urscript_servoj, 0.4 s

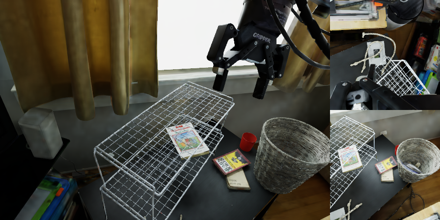R joints 10 -36 8 -142 26 93 15, 259 201 673, -30 29 -91, 10 96 27, 88. Camera 11 445 870, 74 -31 -60, -34 -94 7
servoj([0.1806, -0.6313, 0.1389, -2.4703, 0.4460, 1.6159, 0.2552])
rq_move(0)

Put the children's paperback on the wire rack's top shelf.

servoj([0.1447, -0.5325, 0.0581, -2.5496, 0.5190, 1.7598, 0.1312])
